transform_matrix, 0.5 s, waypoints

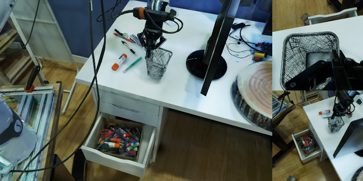R 476 365 115, -21 -54 -82, -85 51 -12, 6. Camera 362 -338 748, 5 63 -78, 100 -9 0
matrix: -0.485 -0.849 -0.210 0.476 -0.668 0.514 -0.538 0.365 0.565 -0.120 -0.816 0.115; gripper: 0.006

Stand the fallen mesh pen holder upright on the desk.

matrix: -0.481 -0.856 -0.189 0.477 -0.669 0.498 -0.552 0.374 0.567 -0.139 -0.812 0.098; gripper: 0.000
